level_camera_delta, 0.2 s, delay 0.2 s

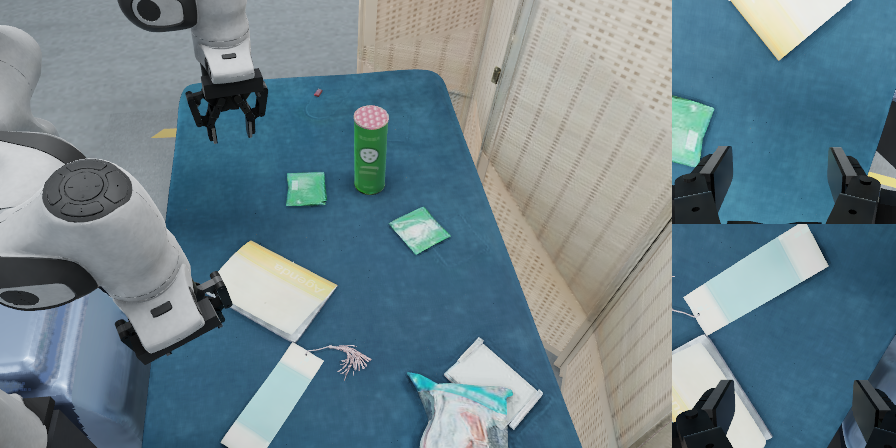R -197 680 372, 6 99 12, -87 11 -49, 66. L -189 675 771, -5 100 -4, -94 -6 -33, 54. Camera 932, 0 77 64, 100 0 0

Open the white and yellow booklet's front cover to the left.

R508541533509469493482 L536540478497480505475
